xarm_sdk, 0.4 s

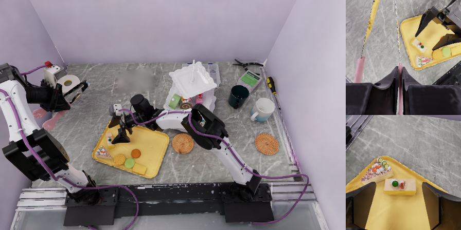R 250 246 79, -29 93 -22, 96 29 -2, 81. L 279 376 257, 46 -52 -72, -60 -78 17, 5. Camera -192 7 941, 52 -3 -85, -3 -100 2
right.set_servo_cartesian([250.0, 246.3, 79.0, -174.1, -77.2, 101.2])
right.set_gripper_position(759)
left.set_servo_cartesian([278.7, 375.9, 257.0, 166.3, -42.3, -28.2])
left.set_gripper_position(49)

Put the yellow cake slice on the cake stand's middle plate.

right.set_servo_cartesian([247.7, 255.8, 34.3, -174.9, -77.1, 100.7])
right.set_gripper_position(767)
left.set_servo_cartesian([278.7, 376.0, 257.1, 166.4, -42.4, -28.3])
left.set_gripper_position(0)
